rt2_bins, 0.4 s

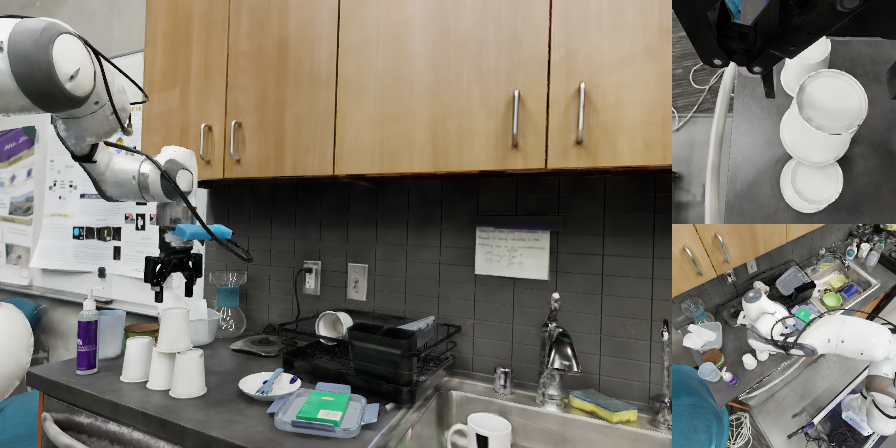R 566 200 203, 1 0 -100, 100 -9 1, 80. Camera -173 -529 381, 91 41 1, 41 -91 3

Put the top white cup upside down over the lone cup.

0 128 128 128 128 128 128 25
